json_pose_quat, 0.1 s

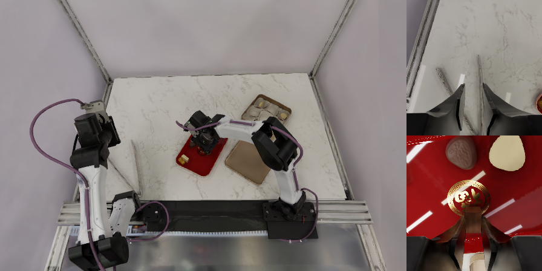R 272 16 24, 19 26 -95, 81 -59 0, 20. L 237 365 234, 79 20 -58, 26 -97 0, 23. Camera -190 -5 945, 50 4 -86, 0 -100 -4
{"right": {"position": [0.272, 0.016, 0.024], "rotation": [0.076, -0.880, -0.446, -0.146], "gripper": 0.020}, "left": {"position": [0.237, 0.365, 0.234], "rotation": [0.057, -0.883, -0.116, -0.452], "gripper": 0.023}}

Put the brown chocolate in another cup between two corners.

{"right": {"position": [0.273, 0.014, 0.058], "rotation": [0.080, -0.879, -0.443, -0.156], "gripper": 0.009}}
